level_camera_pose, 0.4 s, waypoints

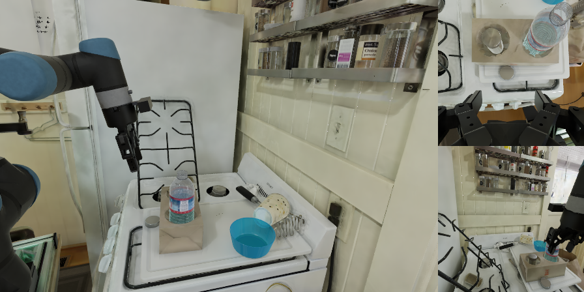R -210 244 588, 23 97 4, 21 -1 -98, 72. Camera 513, 2 31 95, 100 -5 0
R448561397523597504521499402072

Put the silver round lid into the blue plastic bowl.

R452594400524597505521500402072
